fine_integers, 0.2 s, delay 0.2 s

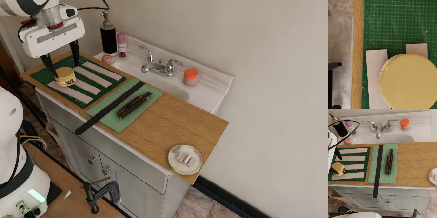R 336 181 98, 2 -2 -100, 100 -1 2, 82. Camera -36 -420 533, 63 34 -70, 53 -85 7
33555,18135,9764,22074,21944,-24,8172

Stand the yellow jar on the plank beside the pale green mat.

33792,19609,9752,22526,21921,15,8216
